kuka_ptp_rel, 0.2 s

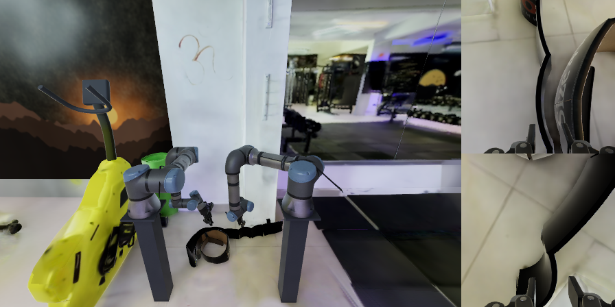R joints -39 -182 -90 -1 80 -72, 449 -119 135, 10 -16 -98, 84 55 -1, 36. L joints -90 -184 -90 -4 64 -262, 466 132 142, -13 -43 -89, -99 14 7, 28. Camera -740 -78 1212, 94 2 -34, 2 -100 -2

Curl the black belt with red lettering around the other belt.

R: PTP_REL {A1 0.07, A2 0.01, A3 0.04, A4 -0.26, A5 -0.12, A6 -0.22}
R: GRIP(35.7)
L: PTP_REL {A1 0.11, A2 -0.10, A3 0.26, A4 -0.15, A5 -0.43, A6 -0.39}
L: GRIP(27.6)
